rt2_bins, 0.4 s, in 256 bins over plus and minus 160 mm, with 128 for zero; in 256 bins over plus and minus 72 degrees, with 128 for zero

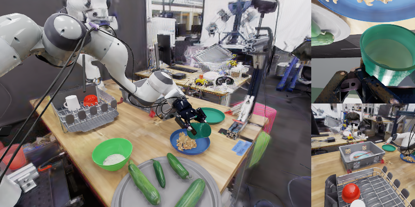R 696 -170 104, -7 -88 -46, 100 -9 1, 65. Camera 235 -523 502, 51 75 -43, 81 -58 -5

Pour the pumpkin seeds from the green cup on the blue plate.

0 98 195 123 153 134 133 180
